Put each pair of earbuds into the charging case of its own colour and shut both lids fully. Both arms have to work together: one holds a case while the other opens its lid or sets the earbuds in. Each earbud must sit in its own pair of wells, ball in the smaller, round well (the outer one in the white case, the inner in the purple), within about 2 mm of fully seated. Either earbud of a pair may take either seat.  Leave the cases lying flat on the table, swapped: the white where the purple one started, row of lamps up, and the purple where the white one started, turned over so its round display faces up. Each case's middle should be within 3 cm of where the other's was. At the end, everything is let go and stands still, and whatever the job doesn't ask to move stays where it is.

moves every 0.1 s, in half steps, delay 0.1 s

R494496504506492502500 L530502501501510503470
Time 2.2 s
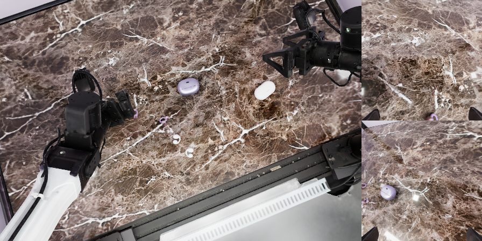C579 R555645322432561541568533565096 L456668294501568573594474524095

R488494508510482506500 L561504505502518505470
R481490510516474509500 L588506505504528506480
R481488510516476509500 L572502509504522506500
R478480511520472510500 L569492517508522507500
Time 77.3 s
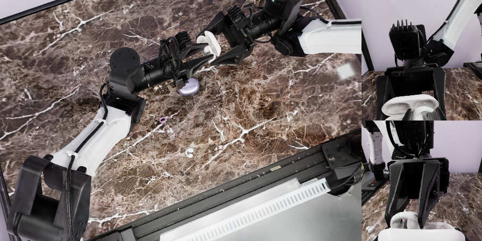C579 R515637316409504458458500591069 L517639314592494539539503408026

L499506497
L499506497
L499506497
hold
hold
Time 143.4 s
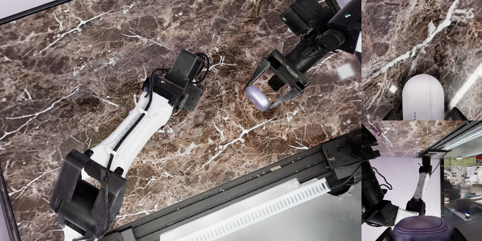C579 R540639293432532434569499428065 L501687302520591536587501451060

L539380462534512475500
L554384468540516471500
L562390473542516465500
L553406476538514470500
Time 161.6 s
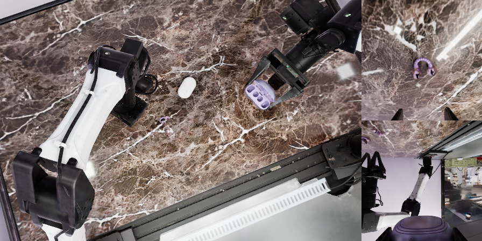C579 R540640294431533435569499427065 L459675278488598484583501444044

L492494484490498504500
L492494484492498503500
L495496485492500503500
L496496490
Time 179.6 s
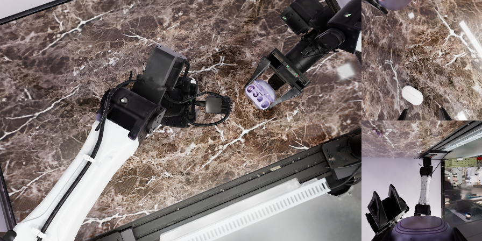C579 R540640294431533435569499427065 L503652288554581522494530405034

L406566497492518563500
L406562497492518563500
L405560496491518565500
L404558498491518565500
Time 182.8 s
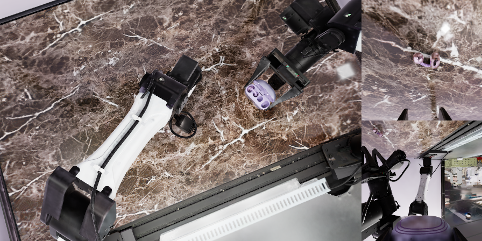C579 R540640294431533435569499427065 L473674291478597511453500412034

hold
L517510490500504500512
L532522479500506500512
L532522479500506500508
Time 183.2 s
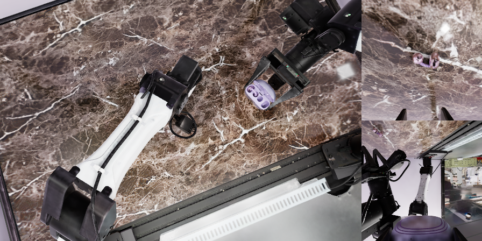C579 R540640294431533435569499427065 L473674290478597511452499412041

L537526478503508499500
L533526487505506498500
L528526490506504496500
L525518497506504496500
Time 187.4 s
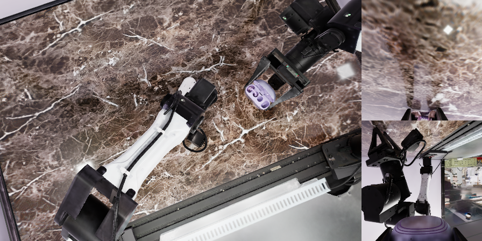C579 R540640294431533435569499427065 L481685285479597513447500415027

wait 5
L499484502
L499468502
L487458510
L478448521
L469446529502500494500
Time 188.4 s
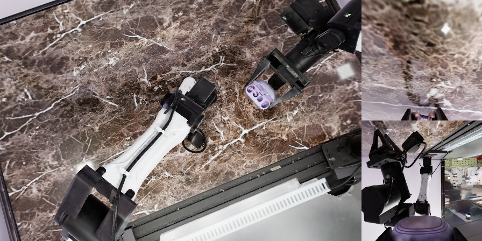C579 R540640294431533435569499427065 L481684284477597511447497415027

L463442533504498491500
L471446529503492475500
L487450523500488461500
L505454515499486448500
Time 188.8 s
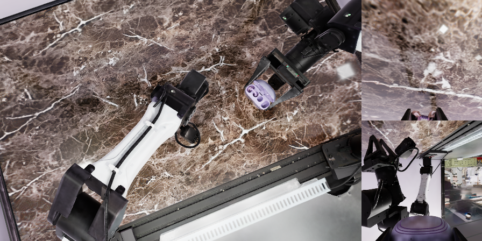C579 R540640294431533435569499427065 L476681286479597509450497413027

L514466508499486444500
L516476502496486440500
L520480504497484438500
L523478507498482436500
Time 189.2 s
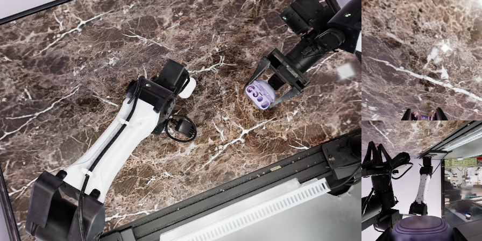C579 R540640294431533435569499427065 L474680285498600504459503409027

L527472509500482435500
L529468509502480436500
L532466511503480434500
L532464513503478434500
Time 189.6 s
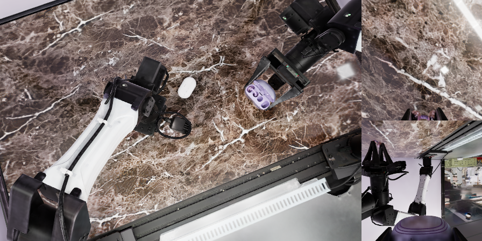C579 R540640294431533435569499427065 L475682283521598500469506405027

L532464513501478434500
L532462513502478432500
L533460515504478432500
L531456515504478432500
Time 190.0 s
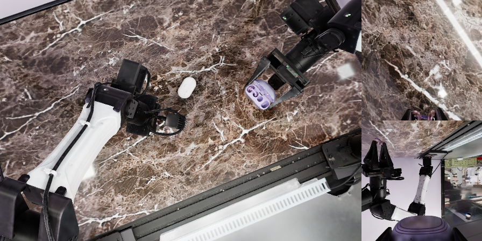C579 R540640294431533435569499427065 L477683281544590499483508402027

L532452517506480431500
L531450519506480431500
L529450518506480431500
L527448519506478431500
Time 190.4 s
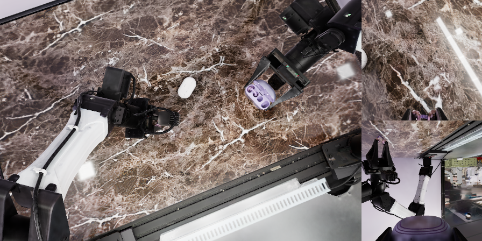C579 R540640294431533435569499427065 L480685280563577502497506400027

L526444521509478430500
L523442522509478430500
L523438524511480429500
L520436525511480431500
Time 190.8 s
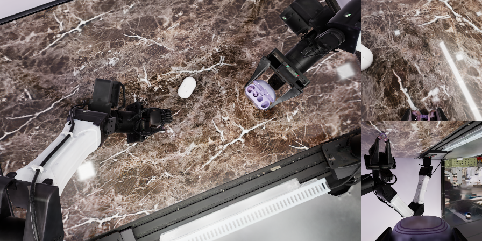C579 R540640294431533435569499427065 L484686278579560509511500401027

L518436525512482432500
L514450523515488446500
L513464522516496459500
L510478519516500472500
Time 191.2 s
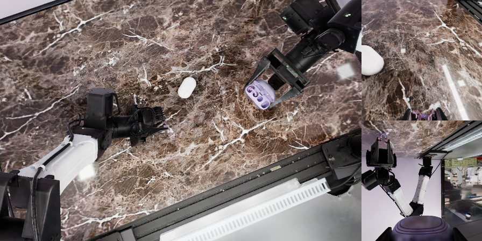C579 R540640294431533435569499427065 L487685279589541518522495403027

L504484510512504481500
L501492503510504485500
L500494500510504487500
L500500500510504487500
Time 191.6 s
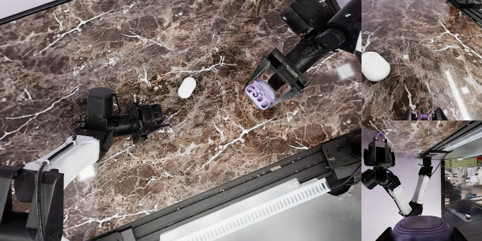C579 R540640294431533435569499427065 L489685281591536521523497403027

L500500496507506488500
L499500497507506488500
L499498497509506489500
L499496497509506489500
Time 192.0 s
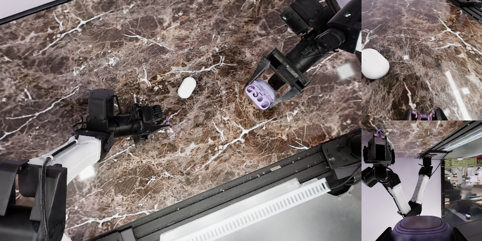C579 R540640294431533435569499427065 L489687281591536521523497403027

L499496497508504490500
L497496497506504491500
L495496496506504491500
L495496496505504493500
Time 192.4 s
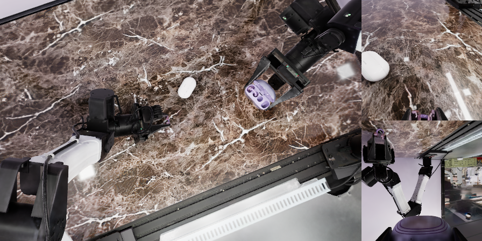C579 R540640294431533435569499427065 L489687282592534521523498403027

L495496496505504493500
L495496496505502493500
L497496497504502495500
L499496497
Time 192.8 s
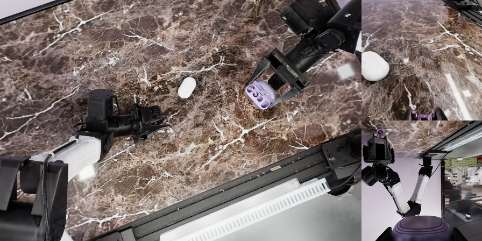C579 R540640294431533435569499427065 L489687281592532520522498402027

L500496500
L502496501
L502496501
hold
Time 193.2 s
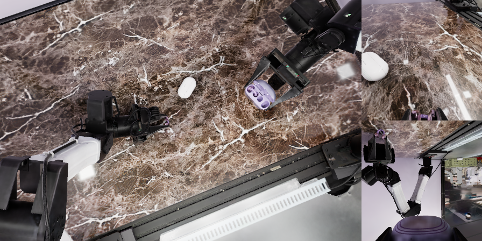C579 R540640294431533435569499427065 L489687281593531520522498402027

hold
L500498500500500500519
L500498500500500500519
L500498500500500500514
hold
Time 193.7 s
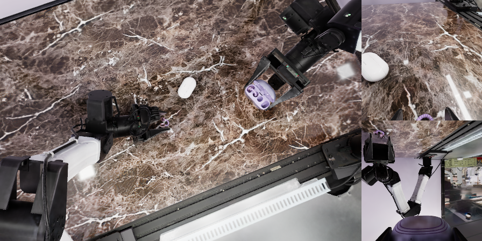C579 R540640294431533435569499427065 L489687281593531520522498402045

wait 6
L500478500
L500460500
L495454502500502511500
L490450504502506522500
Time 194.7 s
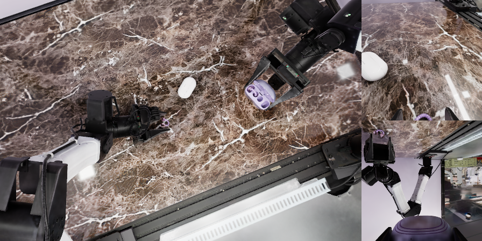C579 R540640294431533435569499427065 L489686280593532519521497402045

L485460509502508538500
L483474510501508550500
L478492502498508559500
L475502492496508563500
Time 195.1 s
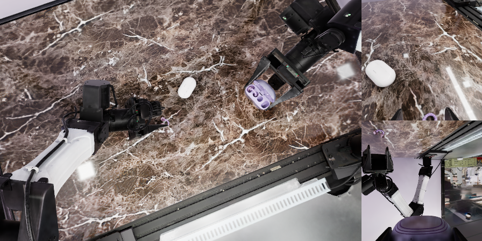C579 R540640294431533435569499427065 L486679283589542517518502402045

L477504488495510565500
L476500486495510565500
L473494491497510566500
L471490492499510566500
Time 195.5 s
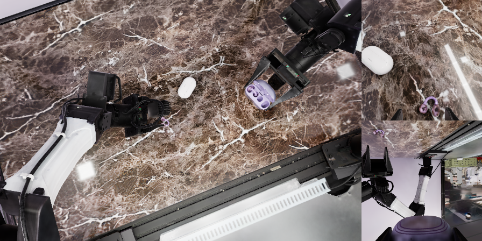C579 R540640294431533435569499427065 L482680283576564512512503401045

L468486494499510566500
L466486493499510566500
L464488494498510568500
L462490493498510568500
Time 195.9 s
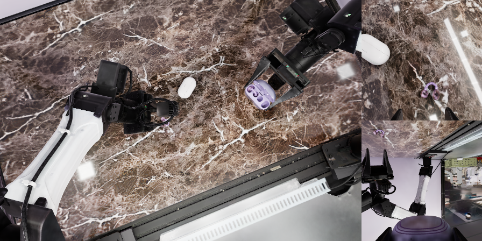C579 R540640294431533435569499427065 L478677283557582508506506400045

L462496493496510569500
L459504490494510569500
L456510491493510571500
L455508488493510571500
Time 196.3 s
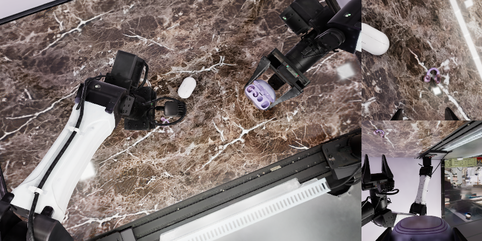C579 R540640294431533435569499427065 L475673284534594507498508400045

L455502493495510571500
L455498493495510571500
L457498494495508571500
L458498492495508571500
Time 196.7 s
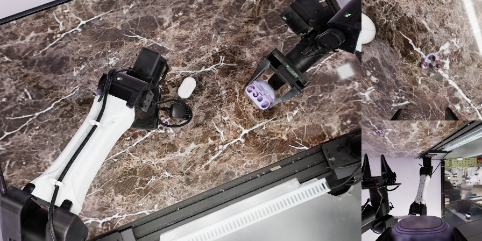C579 R540640294431533435569499427065 L472672285508600505490506401045

L467504491496504559500
L476506490499502545500
L481508493500500532500
L486506497501498524500
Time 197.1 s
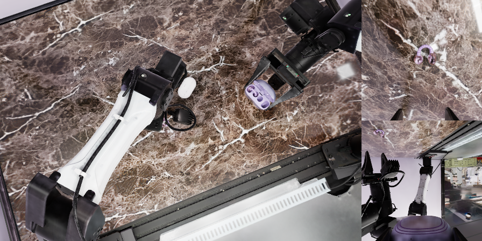C579 R540640294431533435569499427065 L470673284488599502485501401045

L493508497502498522500
L497510497503498520500
L499508497503500520500
L497504501502500516500
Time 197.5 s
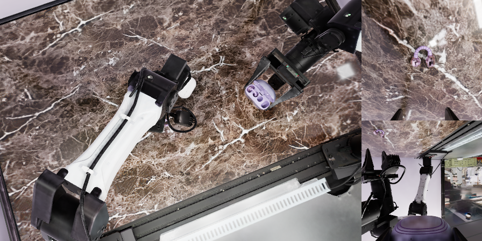C579 R540640294431533435569499427065 L470674283484599502486500401045

L493500501502498516500
L490498504503498514500
L490494504503498514500
L491494505503500514500
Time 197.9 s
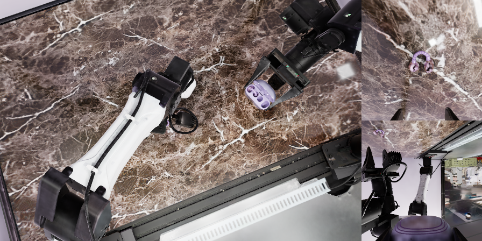C579 R540640294431533435569499427065 L471675283483599502485499401045

L490494504503498514500
L491496501504500512500
L493496497501500509500
L494498498500500506500
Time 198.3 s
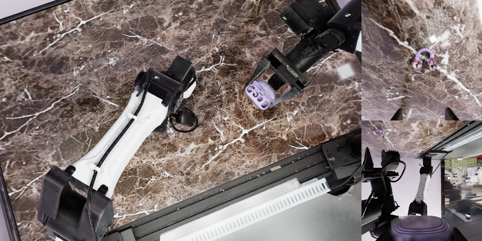C579 R540640294431533435569499427065 L470674284479598503486500401045

L496498499
hold
hold
hold
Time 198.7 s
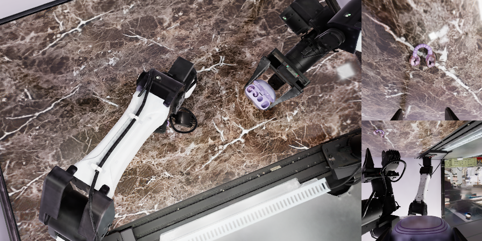C579 R540640294431533435569499427065 L470674283476597503486500401045

hold
L522512498501492498500
L539524494501484498500
L539524494501486498500
L539530488498484499500
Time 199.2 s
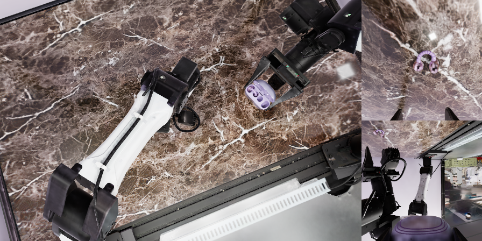C579 R540640294431533435569499427065 L472675283476597503489500401045

L535524488499482497500
L533522494500480496500
L525518493500484496500
L518518492497490497500
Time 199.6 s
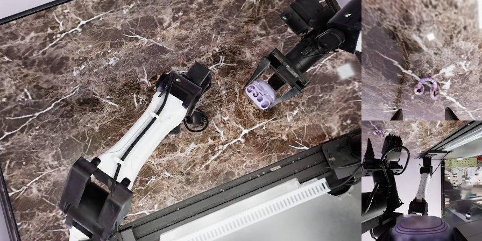C579 R540640294431533435569499427065 L477679282475597502496501400045

L514518493497494497500
L513518494
L511520494
L512522496
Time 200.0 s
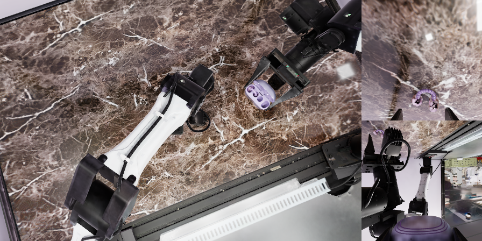C579 R540640294431533435569499427065 L479681281474597501499500400045

L512524498
L510524497
L510520496
L509516495
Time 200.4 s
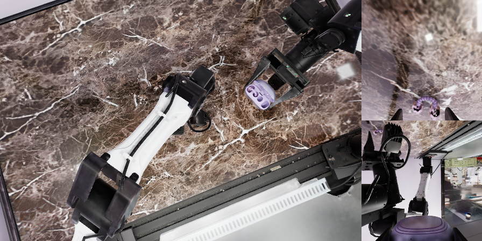C579 R540640294431533435569499427065 L479683282474597501499501400045

L507514494
L505514493
L505514493
L503514493
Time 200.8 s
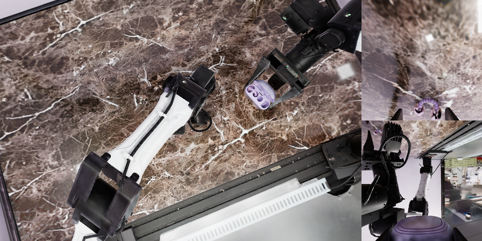C579 R540640294431533435569499427065 L480684282475597501499501400045

L501512492
L500508494
L501502498
hold
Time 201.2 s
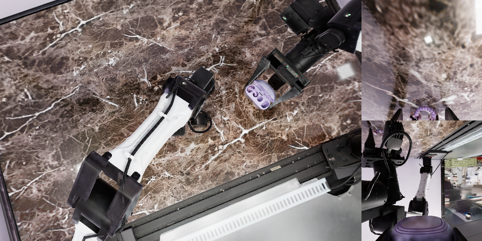C579 R540640294431533435569499427065 L480685281476597500499500400045

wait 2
L500502500502500501495
L500504500500500500495
L500504500500500500495
L499504497500500500495
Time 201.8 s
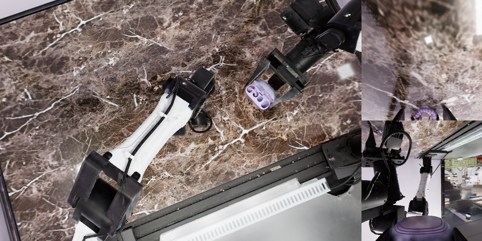C579 R540640294431533435569499427065 L480685281476597500499500400041

L499504497500500500495
L497504497499500502495
L497504497497500501495
L497504497498500499495
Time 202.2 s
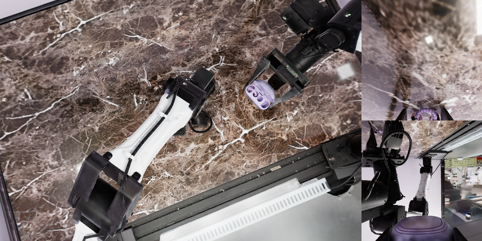C579 R540640294431533435569499427065 L480685281476597501499501400035

L499504497498500499495
L499504497498500499495
L499484497506494485495
L501462498511488472495
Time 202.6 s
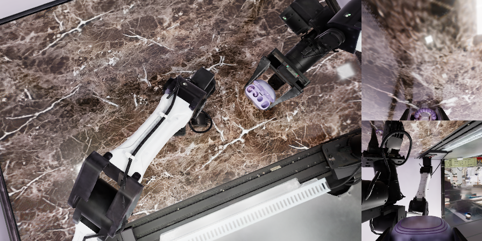C579 R540640294431533435569499427065 L480685281476597501499501400029

L512446498516484459495
L526428504522480451495
L542414519531476444495
L553402524535476441508
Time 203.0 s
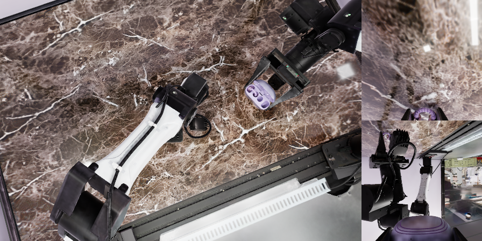C579 R540640294431533435569499427065 L481684276489599502505502400027

L561402525537476440500
L562406523535476439500
L563410521535476441500
L565408520535476439500
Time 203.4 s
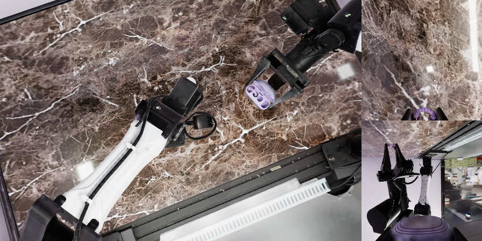C579 R540640294431533435569499427065 L488677274511599513517511402028

L568404523535476439500
L571400522536476437500
L577396522537478435500
L577394522537478435500
